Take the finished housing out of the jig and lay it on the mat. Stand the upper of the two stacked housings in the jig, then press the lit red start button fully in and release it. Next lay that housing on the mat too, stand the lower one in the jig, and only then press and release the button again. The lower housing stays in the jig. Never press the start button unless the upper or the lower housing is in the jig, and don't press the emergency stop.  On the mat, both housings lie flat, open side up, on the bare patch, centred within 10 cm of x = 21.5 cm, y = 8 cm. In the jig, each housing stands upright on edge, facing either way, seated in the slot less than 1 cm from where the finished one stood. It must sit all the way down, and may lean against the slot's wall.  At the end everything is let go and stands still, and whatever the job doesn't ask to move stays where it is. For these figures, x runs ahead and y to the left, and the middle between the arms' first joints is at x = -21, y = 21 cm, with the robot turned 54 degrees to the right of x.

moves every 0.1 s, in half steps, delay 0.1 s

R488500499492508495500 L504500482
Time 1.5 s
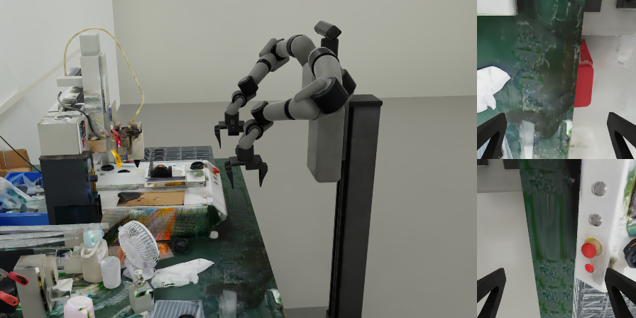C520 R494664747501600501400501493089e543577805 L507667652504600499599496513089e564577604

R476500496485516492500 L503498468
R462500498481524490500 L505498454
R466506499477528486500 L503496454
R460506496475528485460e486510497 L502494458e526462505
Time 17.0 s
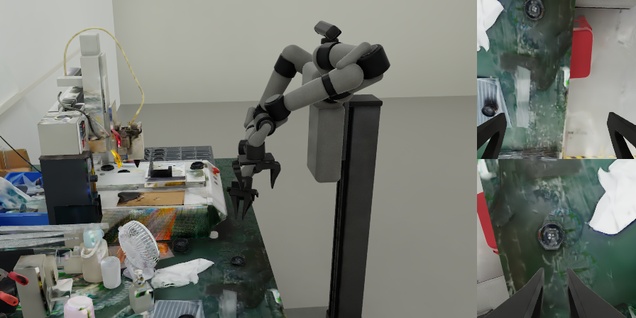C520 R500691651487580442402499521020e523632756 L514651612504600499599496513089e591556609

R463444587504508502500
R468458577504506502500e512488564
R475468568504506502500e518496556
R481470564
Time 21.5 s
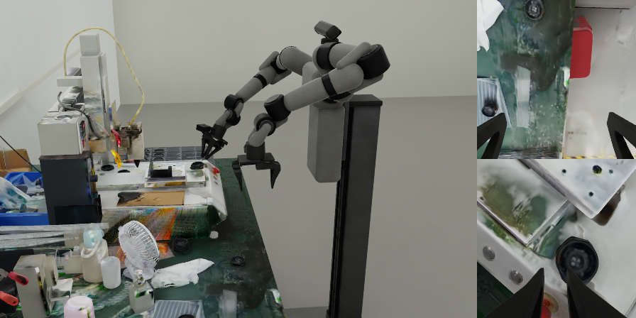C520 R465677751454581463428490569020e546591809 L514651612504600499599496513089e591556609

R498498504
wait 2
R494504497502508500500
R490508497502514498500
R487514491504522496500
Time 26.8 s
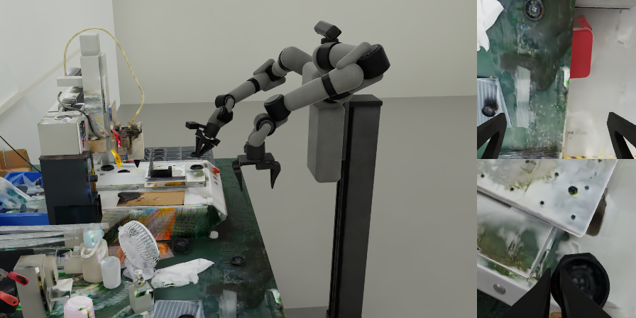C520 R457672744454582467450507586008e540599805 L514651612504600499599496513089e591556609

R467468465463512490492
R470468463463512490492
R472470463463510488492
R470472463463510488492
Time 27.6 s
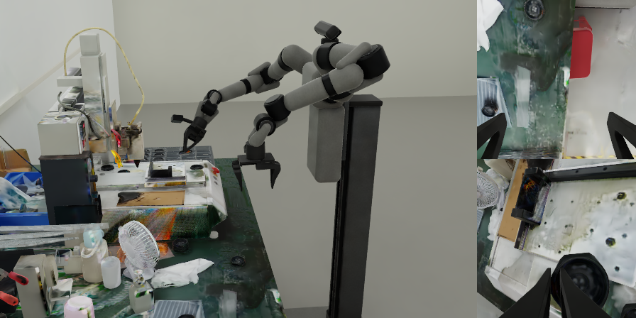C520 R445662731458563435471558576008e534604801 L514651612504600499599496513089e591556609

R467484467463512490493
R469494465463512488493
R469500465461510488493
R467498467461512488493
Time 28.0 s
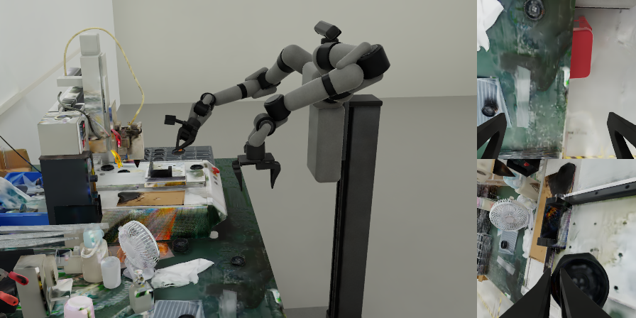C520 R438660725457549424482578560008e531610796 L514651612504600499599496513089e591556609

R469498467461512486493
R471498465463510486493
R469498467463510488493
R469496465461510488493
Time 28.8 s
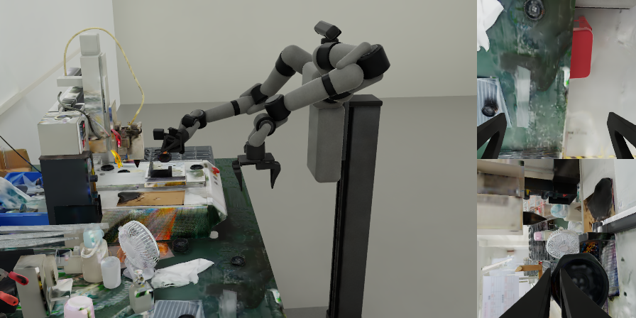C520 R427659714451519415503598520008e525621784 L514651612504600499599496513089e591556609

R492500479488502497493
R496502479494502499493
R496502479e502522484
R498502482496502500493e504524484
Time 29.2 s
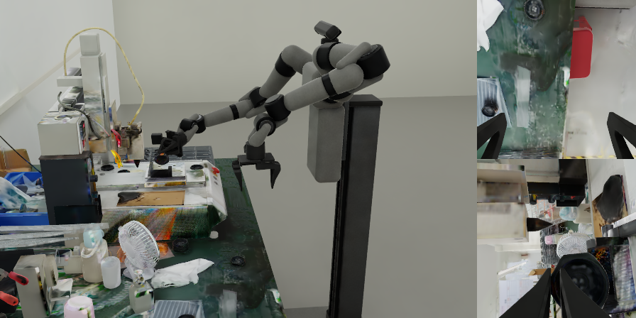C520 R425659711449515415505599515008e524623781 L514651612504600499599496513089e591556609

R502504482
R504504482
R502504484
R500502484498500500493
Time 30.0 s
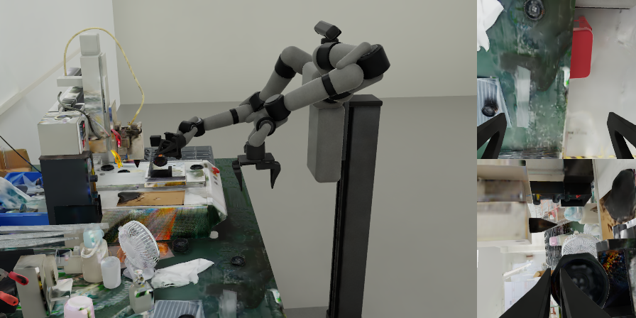C520 R425659707448513415506599512008e524627777 L514651612504600499599496513089e591556609

R502502496
R502500496
hold
hold
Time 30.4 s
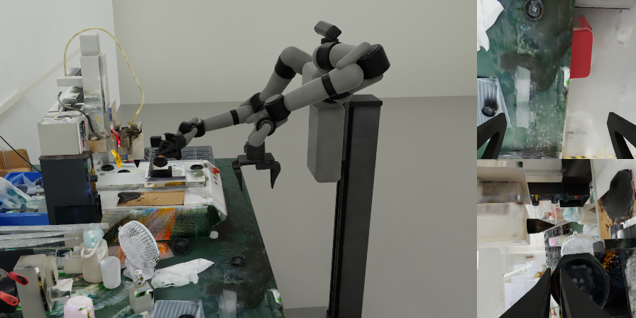C520 R425659707449513415505599512008e524628777 L514651612504600499599496513089e591556609

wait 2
R500504498
R503508494
R503510494
R501508494
R501508494
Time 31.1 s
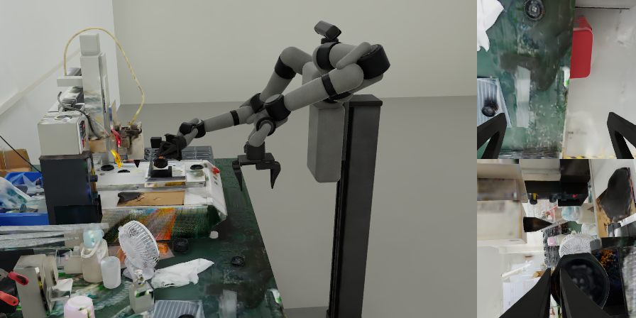C520 R426661706449514415505599513008e524628777 L514651612504600499599496513089e591556609

R501508494
R503512492
R503512494
R500514498
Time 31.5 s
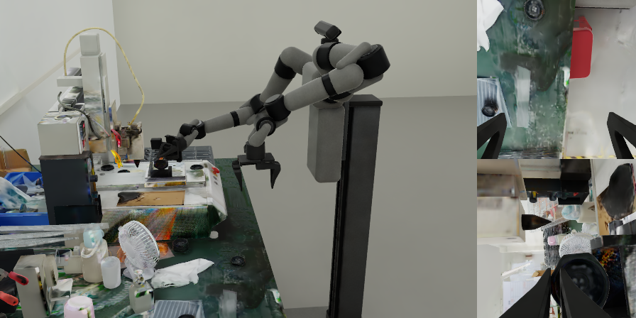C520 R426662704449513415505599513008e524629776 L514651612504600499599496513089e591556609

R500514500
R500516500
R500512500
R500516500
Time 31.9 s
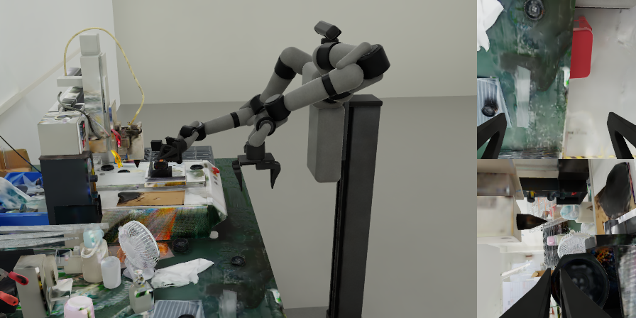C520 R426663704449513415505599513008e524629775 L514651612504600499599496513089e591556609

R500516502
R502514500
R502514500
R502516500
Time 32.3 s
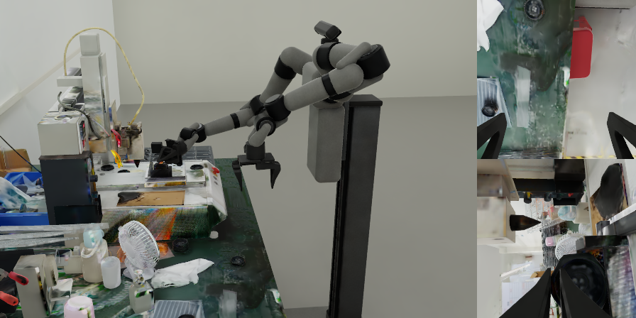C520 R426665705449513415504599513008e524629774 L514651612504600499599496513089e591556609

R502516500
R500512500
R502514500
R502514502
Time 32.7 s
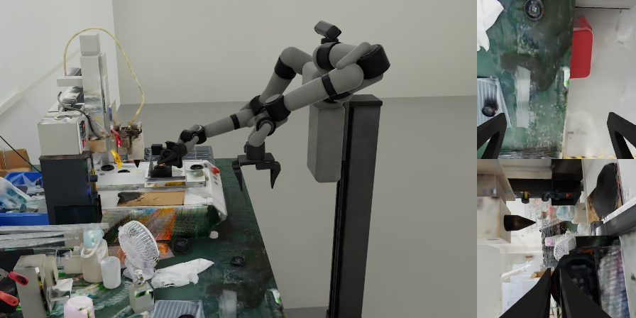C520 R426668705448513415505599512008e524630774 L514651612504600499599496513089e591556609

R502514502
R500516502
R500516502
R502512502
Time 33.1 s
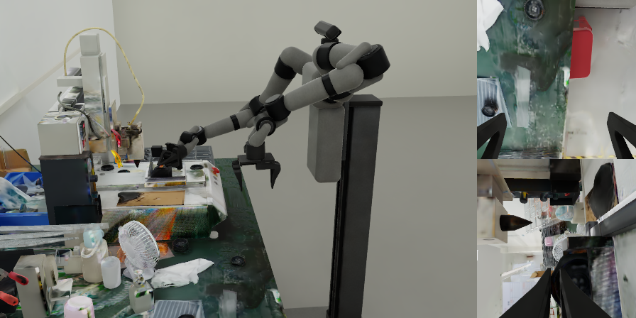C520 R426669705449512415504599511008e523630773 L514651612504600499599496513089e591556609

R500500500500500500493
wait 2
R500504502
R500504502500500500518
R500502502500500500518
R509498515500500500515
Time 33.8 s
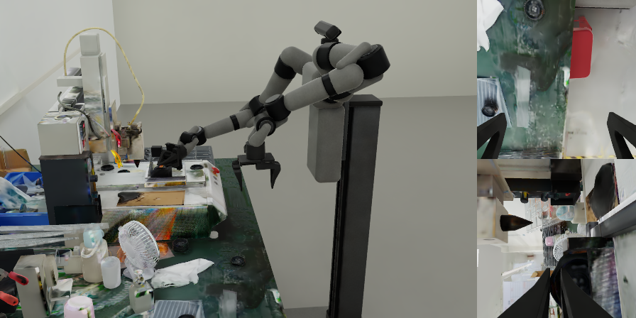C520 R426669705449512415504599512023e524630775 L514651612504600499599496513089e591556609

R517494530
R529494551504500500500
R536496564510500501500
R537500568518500504500
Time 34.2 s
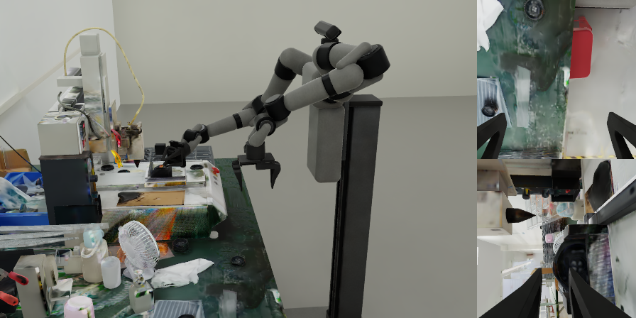C520 R432667713450515415502599516024e529629782 L514651612504600499599496513089e591556609

R539504568522500504500
R539504568524498504476
R541504569525498507476
R537502570525498507488
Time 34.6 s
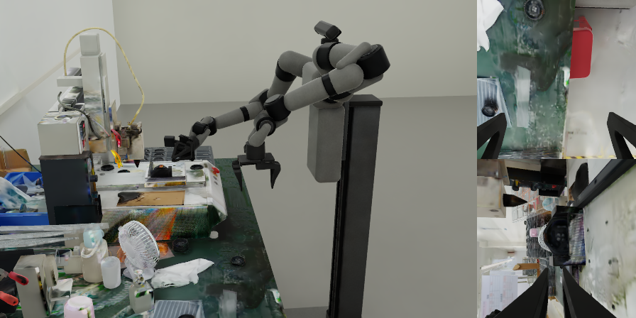C520 R440668725451526417498595531000e537624794 L514651612504600499599496513089e591556609

R537500570525498507500
R537502570525500507500
R539502568525498507500
R541506569526498505500
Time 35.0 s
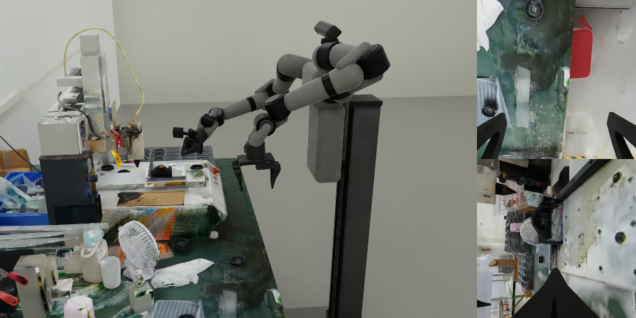C520 R448668738451538422494588546000e544615804 L514651612504600499599496513089e591556609

R539504568525498507500
R541504567527496507500
R544506563527496507500
R544512561527496509500
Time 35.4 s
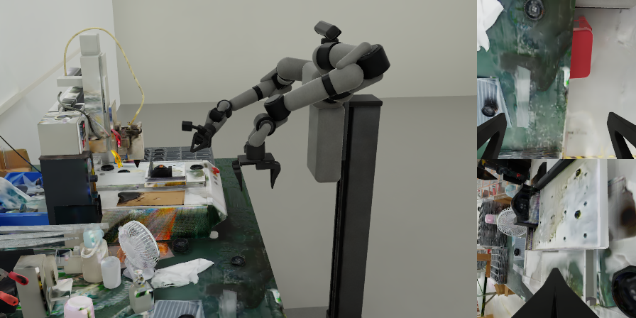C520 R456669750450549429489578562000e549602811 L514651612504600499599496513089e591556609

R544516561529496509500
R548522559531496507500
R549524555531496507500
R551534547531494507500
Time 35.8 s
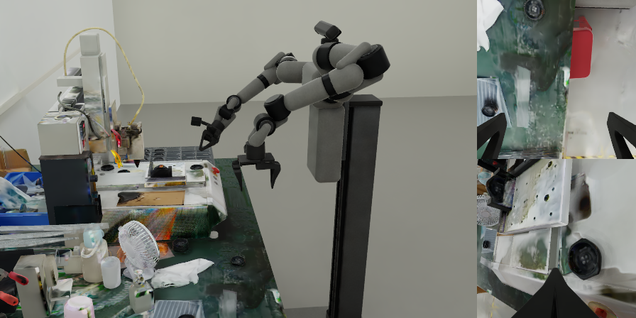C520 R465673762447560440483562576000e552589813 L514651612504600499599496513089e591556609

R552538543531494507500
R550542537531496507500
R548544537531496507500
R530528521520496504500
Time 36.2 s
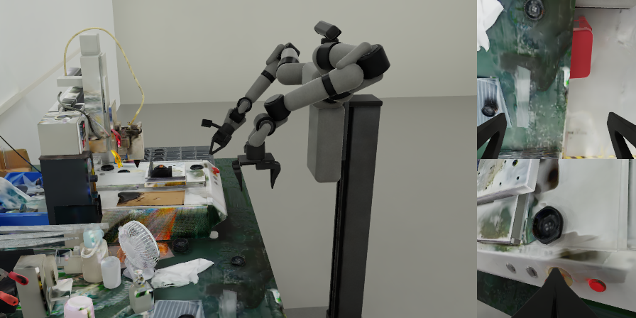C520 R474682769446569451478545587000e553582813 L514651612504600499599496513089e591556609

R524524517516498504500
R522522516518498506500
R528526517518498504500
R523520510512498501500
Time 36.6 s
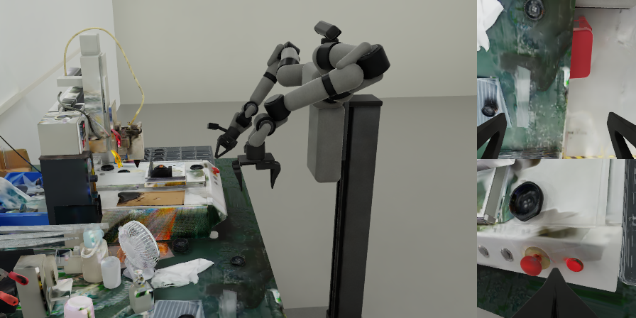C520 R478686772445572458476534591000e553582813 L514651612504600499599496513089e591556609

R504516502506498503500
R494516499
R494520497502500500500
R496518504
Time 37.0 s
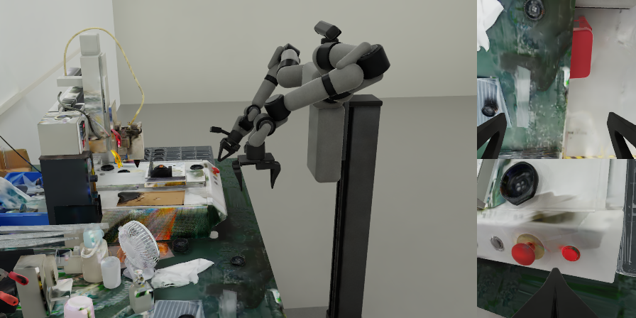C520 R479689772445573460475532591000e553585813 L514651612504600499599496513089e591556609

R494514501
R494512503502500500500
R494512503
R496512504504500500500
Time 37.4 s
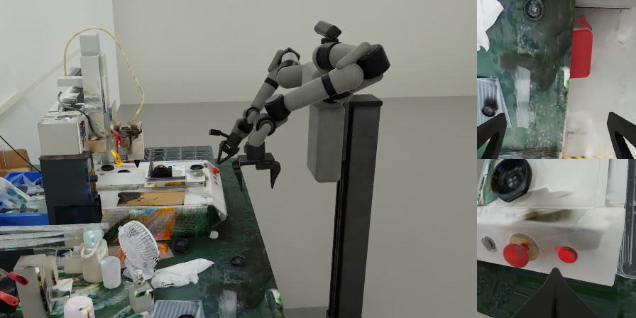C520 R478692772445573460475531592000e554589813 L514651612504600499599496513089e591556609

R496512504
R498506502
R498502504
R498500504
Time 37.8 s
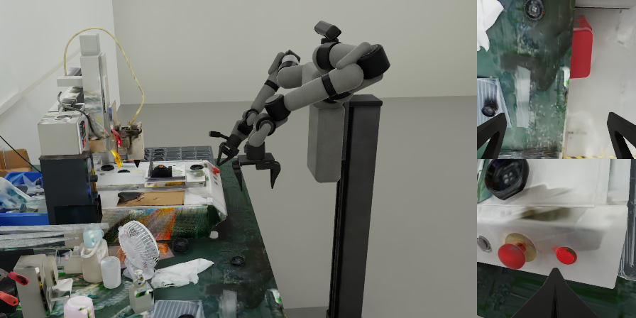C520 R478693772445574461475530592000e554590814 L514651612504600499599496513089e591556609

R498500504
R498500504
R498500504
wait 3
R496504502
R494506501500498502500
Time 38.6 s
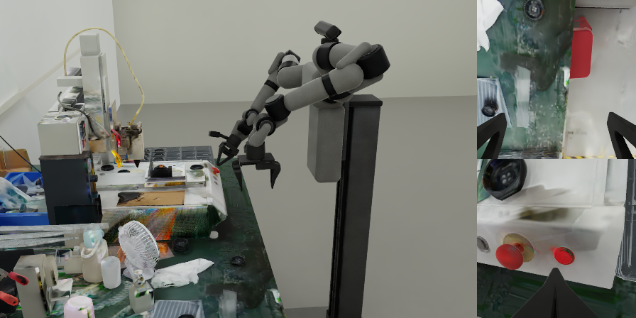C520 R477693772445574461475529592000e554591814 L514651612504600499599496513089e591556609

R492508499
R498510498
R496508498
R496508498
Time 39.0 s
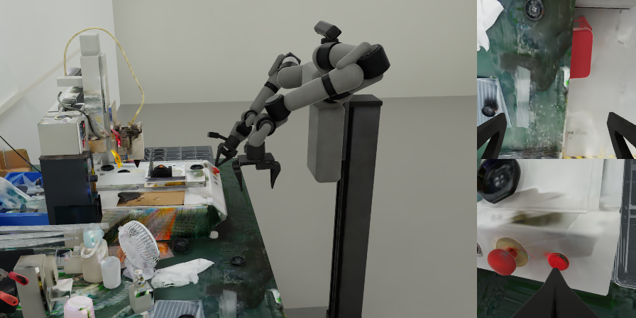C520 R476695773444574462474528592000e554594814 L514651612504600499599496513089e591556609

R494510497498498500500
R496508496
R498506498
R498504496
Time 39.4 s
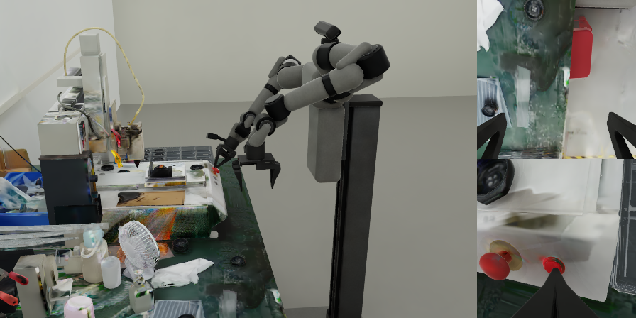C520 R475696773444574461474529592000e555596814 L514651612504600499599496513089e591556609

R498504496
R500504496
R500504496
R500504496
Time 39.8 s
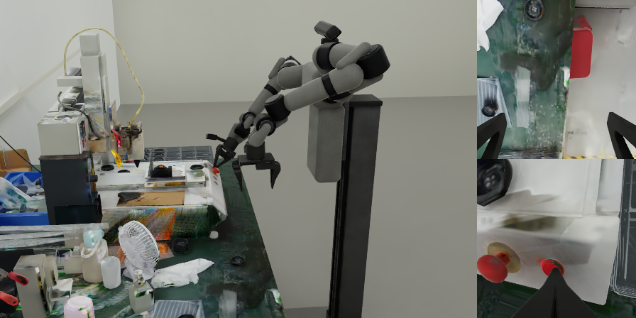C520 R474696773444573461474529592000e555597814 L514651612504600499599496513089e591556609

R500504496
R500500500500500500500
hold
hold
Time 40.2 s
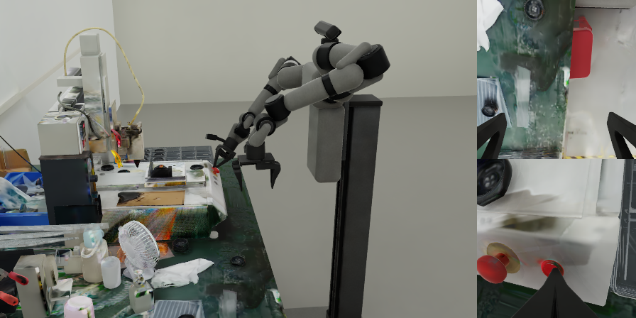C520 R474696773444574461474528592000e555594814 L514651612504600499599496513089e591556609

hold
R510470497496500500500
R520438498492500499500
R492406479478500496500
R453390465466502495500
R437388451460502494522
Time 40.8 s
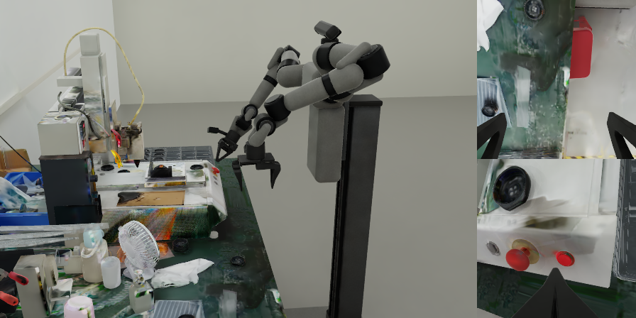C520 R473683771446570453477541588000e553584813 L514651612504600499599496513089e591556609

R441396444460502494522
R450424443464502494518
R451446445466502495500
R456468441467502493500
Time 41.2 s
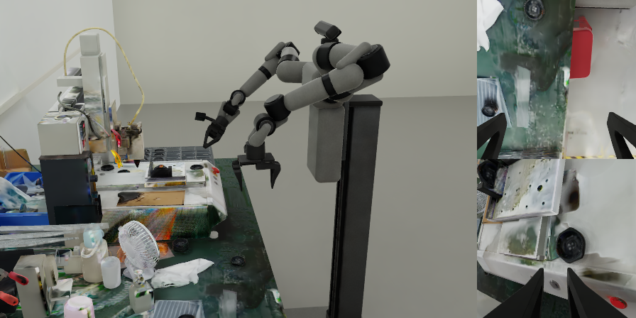C520 R463667760449560438481562576021e552585813 L514651612504600499599496513089e591556609

R458478435466502495500
R457486429468502495500
R457492429470504495500
R455492429468504495500
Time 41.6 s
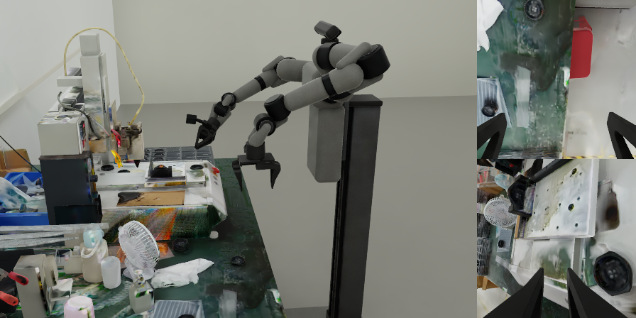C520 R454666747451547427486578560021e548603810 L514651612504600499599496513089e591556609

R457492427468502495500e467568465
R455492429470502495500e464558460
R457490427470502495500
R455488427468502495500
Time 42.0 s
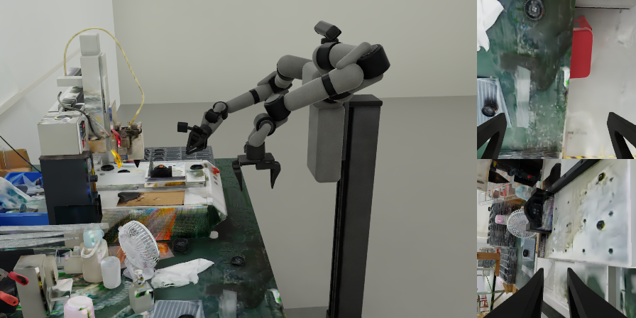C520 R447666736451537421490588547021e543615804 L514651612504600499599496513089e591556609

R459490427468502495500
R461494426468500495500
R461492426468500495500
R475490451480500498500
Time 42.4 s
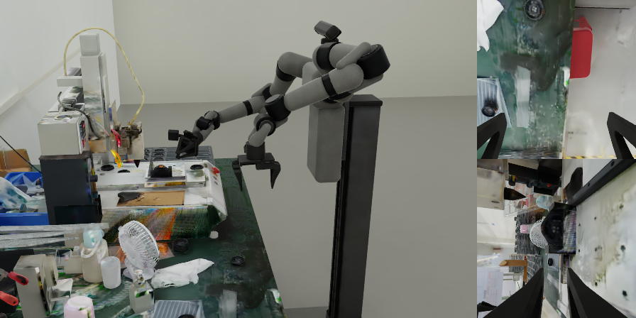C520 R438666723451522416496596527021e536624793 L514651612504600499599496513089e591556609

R478488456484500498500
R476492459484500498500
R474492457482500498500
R487490467488498499500
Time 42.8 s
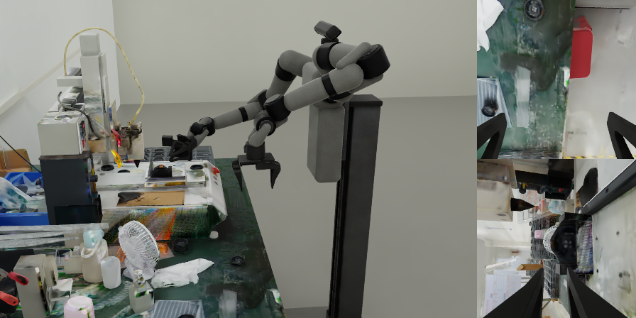C520 R434666716450515414498598518021e532628787 L514651612504600499599496513089e591556609

R489496475494500499500
R488500477
R490504479
R492500479496498502500
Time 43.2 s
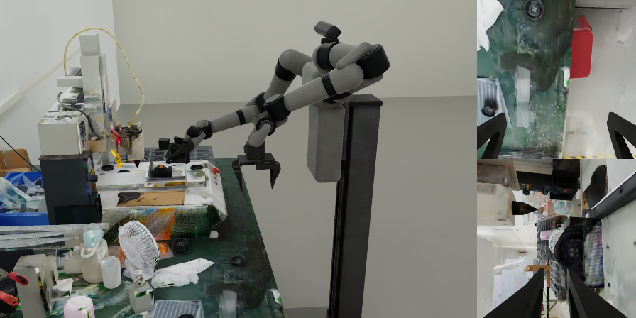C520 R432667713450514414498599517021e529629783 L514651612504600499599496513089e591556609

R492498483
R493498485
R493496485
R493498485
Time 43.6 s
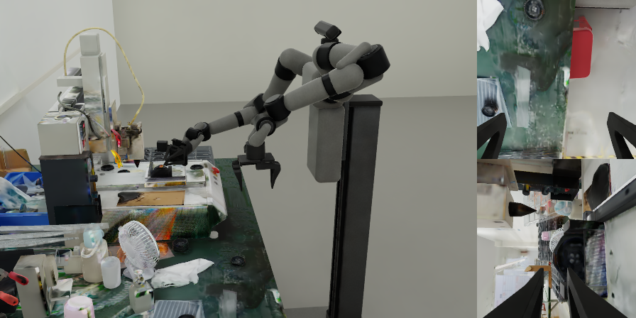C520 R430667711450513414498599516021e528629781 L514651612504600499599496513089e591556609

R495498485498500500500
R499496488
R499496494
R498496498
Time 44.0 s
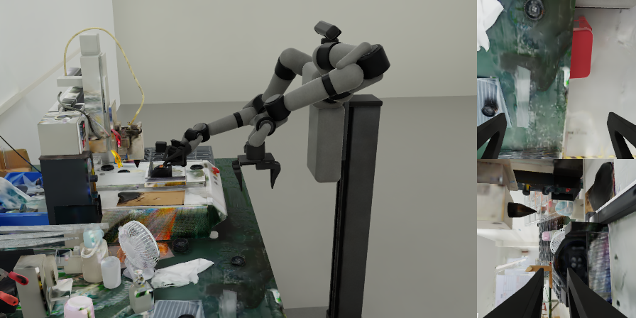C520 R430667709451512414498599515021e527629779 L514651612504600499599496513089e591556609

R498496498
R498496498
R498496496
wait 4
R491502487
R483506474
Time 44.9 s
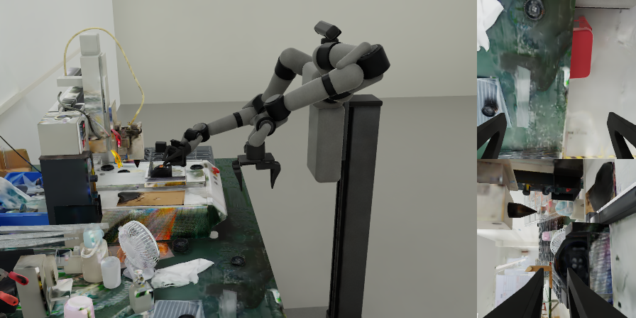C520 R429668708450513414499599515021e526629777 L514651612504600499599496513089e591556609

R481502466
R487498469
R493496485498500502490
R499498494498500502490
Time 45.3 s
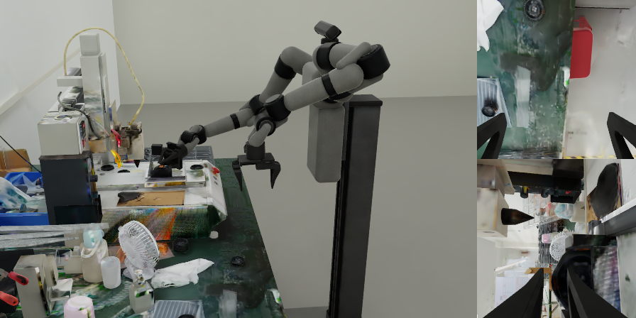C520 R426668704450512414498599515014e523629774 L514651612504600499599496513089e591556609

R501498494498500502491
R503498494
R501498494498498500490
R500500496498500500491
